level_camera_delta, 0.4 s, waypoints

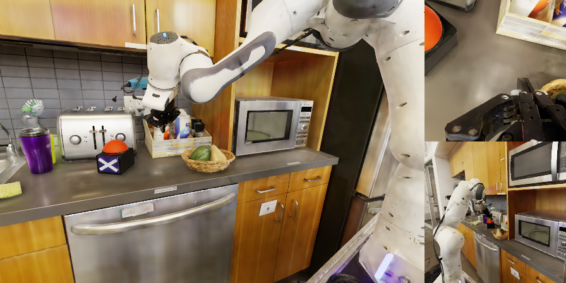R -177 176 750, -15 82 55, 82 -20 53, 0. Camera 500, 1 28 96, 100 -4 0

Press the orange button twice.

R350503501504483529499
